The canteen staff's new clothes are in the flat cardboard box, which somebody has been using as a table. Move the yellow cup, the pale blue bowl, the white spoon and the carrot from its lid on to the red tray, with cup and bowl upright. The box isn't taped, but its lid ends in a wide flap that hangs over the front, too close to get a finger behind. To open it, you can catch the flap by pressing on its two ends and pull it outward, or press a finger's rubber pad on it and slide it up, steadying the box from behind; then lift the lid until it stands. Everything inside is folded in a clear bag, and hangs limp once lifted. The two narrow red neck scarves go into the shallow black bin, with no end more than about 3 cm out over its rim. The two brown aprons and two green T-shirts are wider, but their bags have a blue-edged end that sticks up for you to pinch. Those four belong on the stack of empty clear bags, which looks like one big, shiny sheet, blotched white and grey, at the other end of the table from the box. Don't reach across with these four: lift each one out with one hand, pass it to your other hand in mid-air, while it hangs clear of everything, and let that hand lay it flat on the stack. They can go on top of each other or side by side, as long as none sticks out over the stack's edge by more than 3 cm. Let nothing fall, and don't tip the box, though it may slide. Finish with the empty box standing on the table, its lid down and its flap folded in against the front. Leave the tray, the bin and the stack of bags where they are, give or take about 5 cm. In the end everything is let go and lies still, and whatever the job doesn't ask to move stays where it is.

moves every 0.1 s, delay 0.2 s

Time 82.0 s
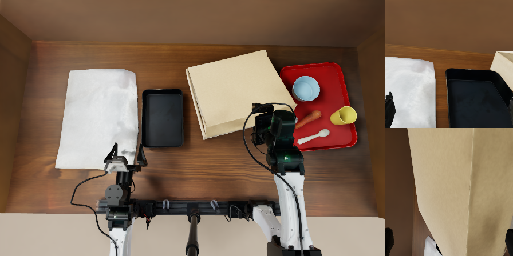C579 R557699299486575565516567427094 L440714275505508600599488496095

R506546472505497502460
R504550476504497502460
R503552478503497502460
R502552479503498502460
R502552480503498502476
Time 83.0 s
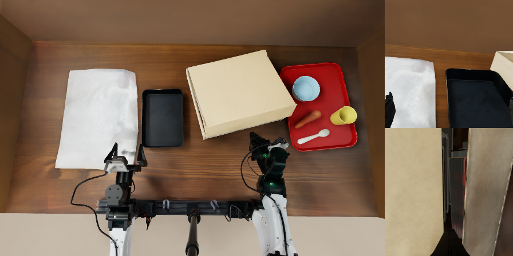C579 R560728288482552584512585449000 L440714275505508600599488496095

R498537491500499502500
R499534488497500502500
R498528490497500503500
R498521493498500503500
R497521493497499503500
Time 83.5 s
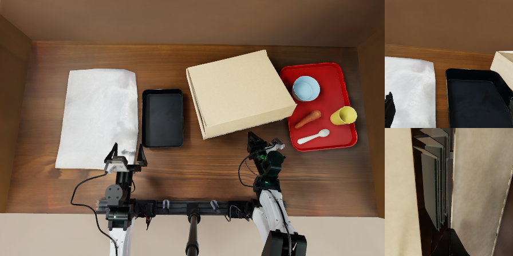C579 R560735290481542589512591459000 L440714275505508600599488496095

R497521492497499503500
R496520493497499502500
R496520493497500502500
R496518490496500502500
R498518487494500502500
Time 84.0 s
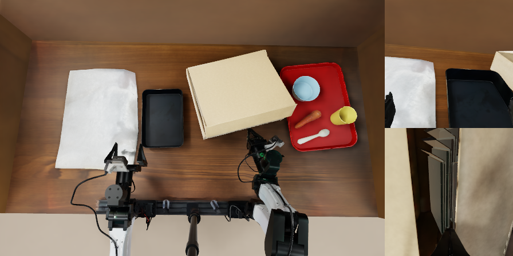C579 R560736294480536591510593465000 L440714275505508600599488496095

R500516486494500501500
R500515486495500500500
R500515486495500500500
R500515486495500500500
R500511490496500500500
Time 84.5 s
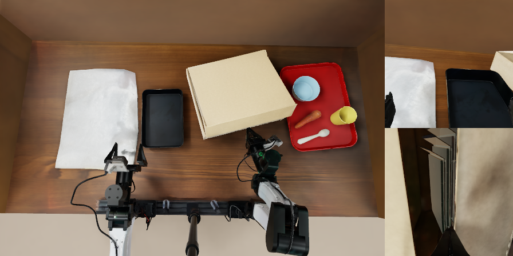C579 R559737294479536591508593465000 L440714275505508600599488496095

R500506494
R500502497
hold
hold
hold
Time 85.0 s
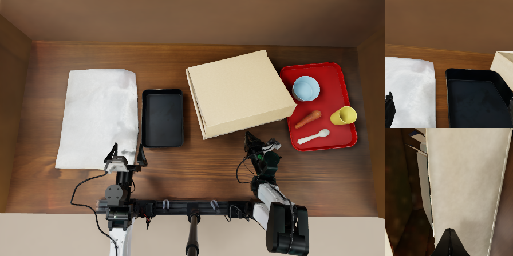C579 R559741291479540589508592461000 L440714275505508600599488496095

hold
R498492506503500500500
R497484513505500501500
R496475521505500501500
R495467529506500501500
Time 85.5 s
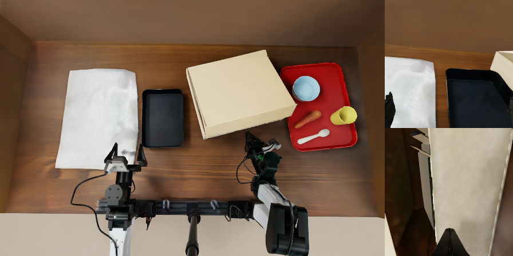C579 R559740291479539589508592461000 L440714275505508600599488496095

R495458534504501500500
R496457534500502499500
R497451532499503499500
R498446530499503498500
R499440530500503498500
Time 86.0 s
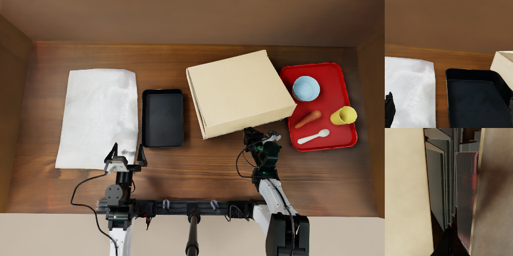C579 R556733298477545586509589456000 L440714275505508600599488496095

R499434531502502497500
R498434531502502497500
R498438530502502497500
R497441531501502497500
R497448531499502497500
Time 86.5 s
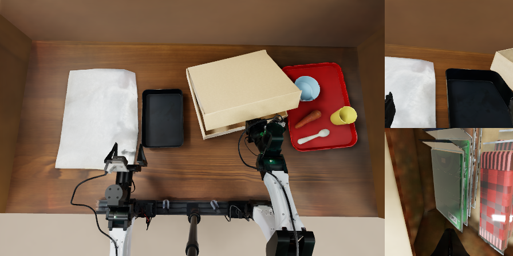C579 R555717305478556580511583445000 L440714275505508600599488496095

R497453533499502497500
R496454534500502497500
R496457536501502498500
R495458536502502498500
R494461537503502499500
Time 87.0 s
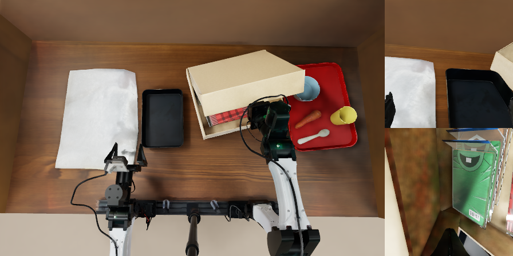C579 R553700315480562576513578439000 L440714275505508600599488496095

R494463537503502499500
R494465538504502500500
R493467539504502500500
R493469540505503501500
R492470541506503501500
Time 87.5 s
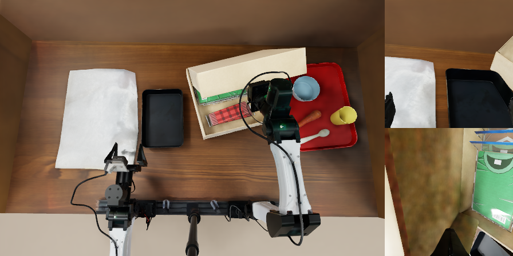C579 R551688326480562576514578440000 L440714275505508600599488496095

R492473541507503501500
R492475541507502502500
R492479539507502502500
R492482535507502502500
R493486530506502502500
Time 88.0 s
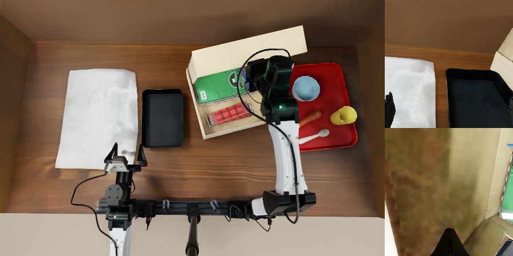C579 R547677342480556580513583446000 L440714275505508600599488496095

R495489522505502502500
R496490520505502502500
R496490520505502501500
R495490521505502501500
R496491519505502501500
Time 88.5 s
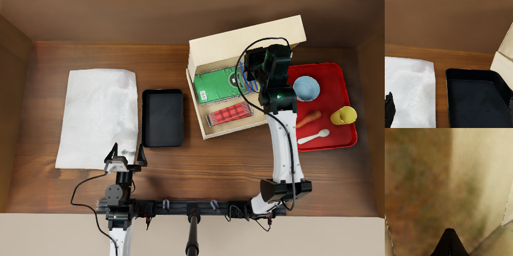C579 R546674350479552583512585450000 L440714275505508600599488496095

R496491518504502502500
R496491517504502502500
R496492517504502502500
R497494515503502501500
R497495513503502501500
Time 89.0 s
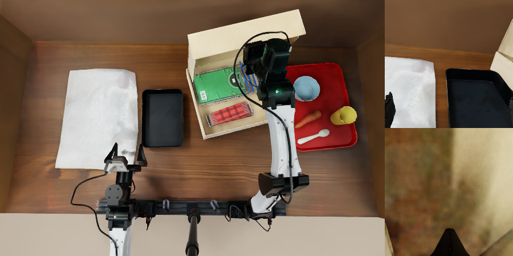C579 R545671354479549585512587453000 L440714275505508600599488496095

R498496510503502501500
R498497509
R498498508
R498498508
R498499508
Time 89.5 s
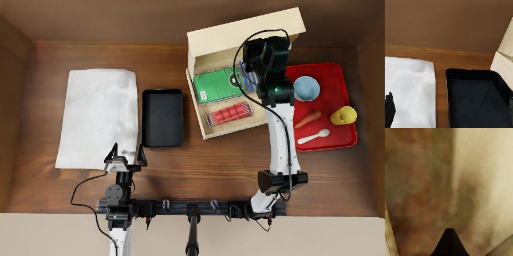C579 R544670356479547586511588454000 L440714275505508600599488496095

R499500507
R499500505
R500498502
R500497501
R500497500
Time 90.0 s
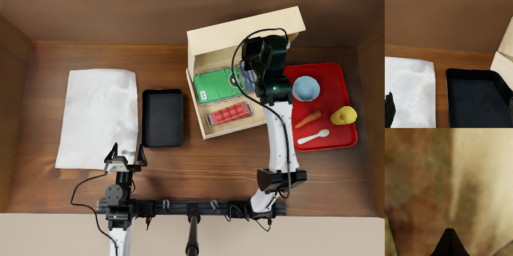C579 R544671357480546586510589455000 L440714275505508600599488496095

hold
hold
hold
R504506487494500497520
R508512474488500494520
R510516464485499492513
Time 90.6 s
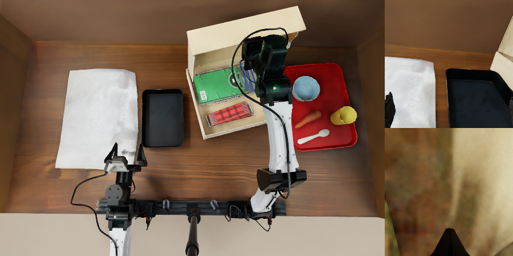C579 R544670357480547586510588454003 L440714275505508600599488496095

R511507461487499490500
R510504459488498489540
R508504459488498488540
R502508463489498488537
R499513467488498488519
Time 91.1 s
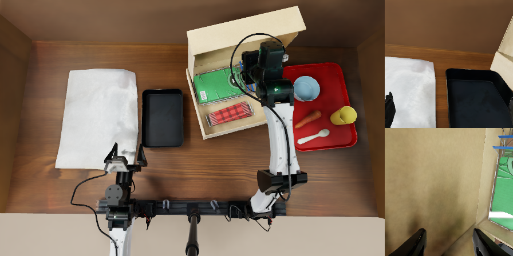C579 R547684345485571569516571431049 L440714275505508600599488496095

R498518469487498489509
R499523471486499489500
R499527474486499489500
R498534474484499488500
R498542474482499488500
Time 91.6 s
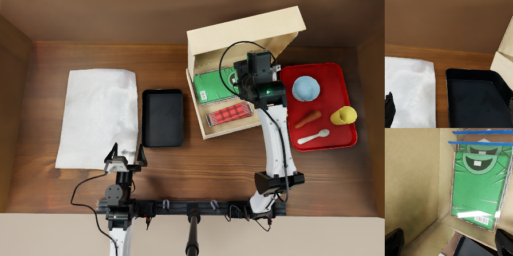C579 R544691334492583555524555420077 L440714275505508600599488496095

R498549475479500488500
R499553474478500488500
R499551474479501488500
R499545474481501489500
R500540476482502490500
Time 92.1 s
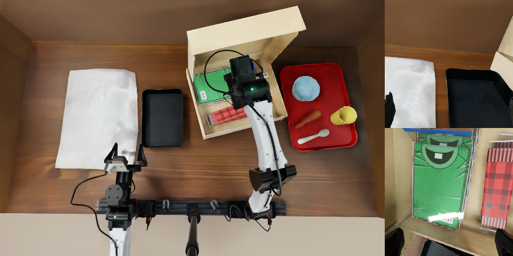C579 R540705325503594533533530411077 L440714275505508600599488496095

R502535479484502491500
R504526484489502493500
R504520486491501494500
R504518485491501495500
R504520484490501495500
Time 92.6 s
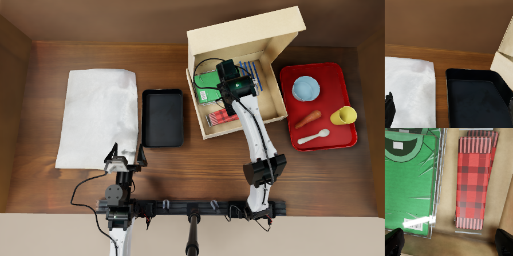C579 R538716319512598517534512407077 L440714275505508600599488496095

R504521485490501495500
R504520485490501495500
R504519485490501495500
R504519485491500495500
R503517486492500495500
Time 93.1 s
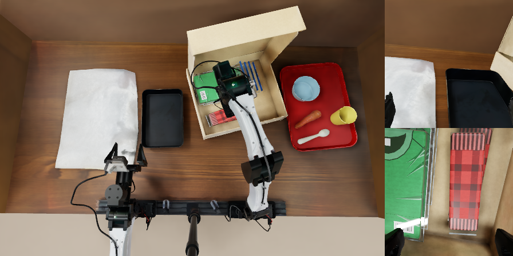C579 R537720317514598512534506406077 L440714275505508600599488496095

R504514487493500495500
R505513488493501496500
R507512489493501496500
R507510489494501497500
R506509490495501497500
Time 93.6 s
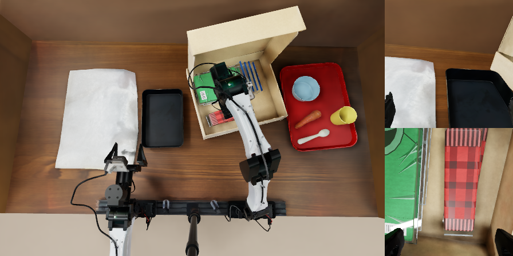C579 R536722316516598509535503406077 L440714275505508600599488496095

R506508491495501497500
R506506492496500498500
R504504495497500499500
R503503497
hold
